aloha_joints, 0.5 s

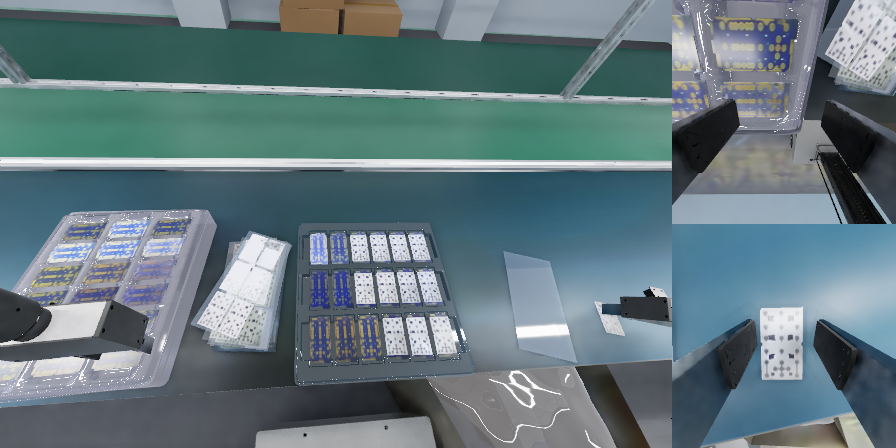R joints 119 -44 68 83 43 -81 -155, 412 -642 31, 33 -8 -94, -25 -97 0, 48. L joints -121 -78 111 -114 -33 136 -40, 376 408 126, -1 -3 -100, 4 -100 3, 71. Camera 284 90 620, 55 -9 -83, -6 -100 7
[-2.112, -1.356, 1.935, -1.998, -0.578, 2.373, -0.698, 0.82, 2.083, -0.772, 1.188, 1.454, 0.742, -1.408, -2.713, 0.56]

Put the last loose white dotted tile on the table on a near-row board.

[-2.112, -1.356, 1.935, -1.998, -0.578, 2.373, -0.698, 0.81, 2.079, -0.804, 1.188, 1.423, 0.719, -1.397, -2.728, 0.56]
